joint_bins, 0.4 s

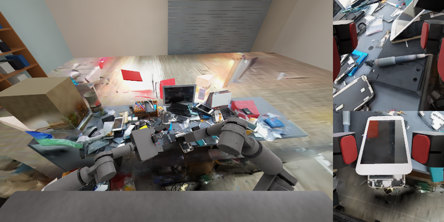R joints 136 -92 37 100 19 -101 -138, 609 -136 90, 49 21 -84, 35 -94 -3, 59. L joints -94 -77 146 -101 -2 26 16, 634 -28 83, 56 -73 -39, -81 -39 -43, 106. Torso joints 532. Base. Camera 131 1 756, 75 0 -66, 0 -100 0

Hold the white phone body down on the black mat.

144 118 135 108 141 120 124 115 128 125 128 131 128 128 128 255 128 128 128 128
